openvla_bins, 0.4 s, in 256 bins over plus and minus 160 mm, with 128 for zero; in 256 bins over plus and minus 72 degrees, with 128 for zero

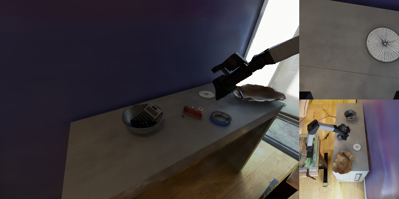R 398 -12 681, -25 42 88, 83 -38 41, 39. Camera 431, -3 -86 -51

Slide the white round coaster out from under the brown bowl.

155 118 181 157 134 155 138
